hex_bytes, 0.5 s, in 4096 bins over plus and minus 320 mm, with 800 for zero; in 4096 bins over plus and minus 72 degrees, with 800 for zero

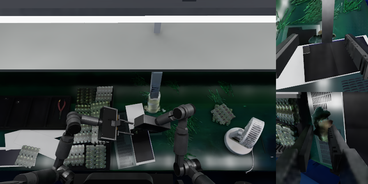R -10 1027 304, -57 82 1, 82 57 0, 16. L -40 1015 311, 82 57 0, 0 0 -100, 51. Camera 1169, 0 89 46, 100 0 0

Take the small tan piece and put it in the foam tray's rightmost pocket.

800800800800800800FFF7F47FC898800800800740
